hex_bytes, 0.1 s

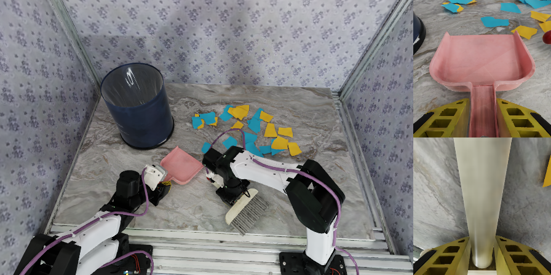R 91 852 297, 11 99 -11, 70 0 72, 23. L -158 841 360, 53 55 65, 78 -1 -63, 25. Camera 884, -1 84 55, 100 1 0

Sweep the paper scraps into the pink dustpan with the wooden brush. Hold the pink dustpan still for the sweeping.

7FF8137978038D67A4FFF8248057DC80D7F77F9FFF
